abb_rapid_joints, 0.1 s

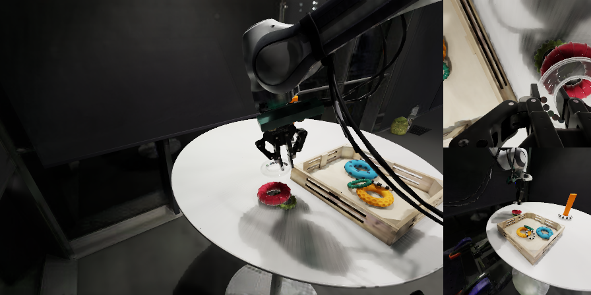R joints 20 41 -4 -85 -3 109 47, 623 170 111, -22 -16 -96, 43 87 -24, 23. Camera 280 556 435, 77 -42 -47, -50 -86 -5
MoveAbsJ [20.3,40.8,-4.1,-84.6,-3.0,108.6,46.7], vmax, fine, tool0;
g_MoveTo 22.5;

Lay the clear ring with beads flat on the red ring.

MoveAbsJ [21.0,44.8,-3.6,-79.4,-3.2,107.0,46.8], vmax, fine, tool0;
g_MoveTo 0.0;
